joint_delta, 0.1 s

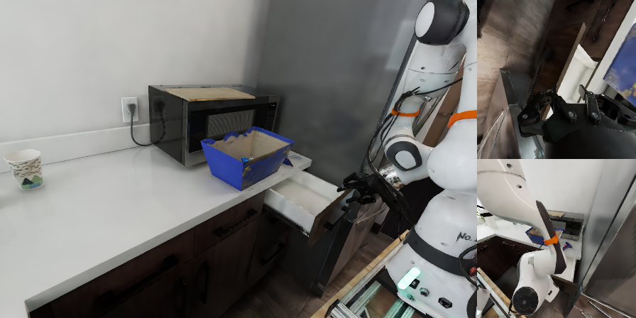R joints -21 19 -26 -152 102 134 -86, 331 -223 3, 60 22 -77, 62 47 63, 59. Camera -27 661 496, 70 -57 -43, -58 -80 13

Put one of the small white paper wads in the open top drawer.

R560401510533357560525499
